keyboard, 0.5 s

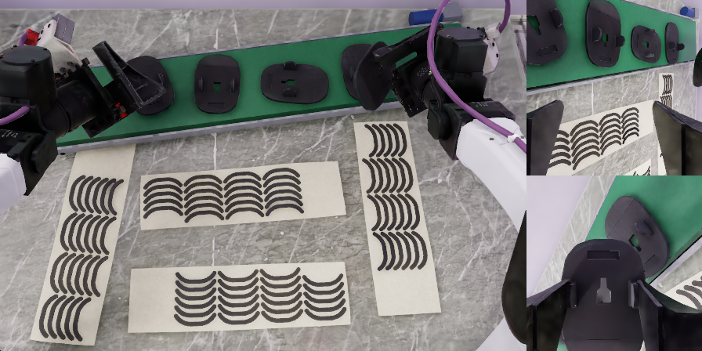R 229 725 507, -6 56 83, 54 72 -45, 64. L -176 695 424, 46 49 74, 72 -69 2, 86. Camera 863, 2 92 39, 100 -2 0

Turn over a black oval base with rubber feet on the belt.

R> a58 r2 s27 i6 q1 j19 x15 L> d62 r11 w14 k9 e10 l16
